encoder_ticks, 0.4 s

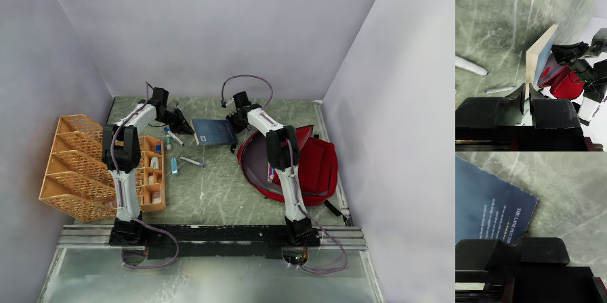R joints 21 140 115 -36 -9 -18, 511 -85 17, 38 32 -87, 66 -75 1, 0. L joints -9 125 99 -42 37 -38, 443 123 98, 22 -65 -73, 30 -66 68, 8. Camera -185 -18 960, 52 -2 -85, 0 -100 3
2291,3639,3355,1634,1941,1846,0,1945,3467,3170,1571,2471,1617,8

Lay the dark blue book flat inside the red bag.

2302,3666,3360,1608,1921,1856,0,1907,3471,3191,1667,2552,1539,26
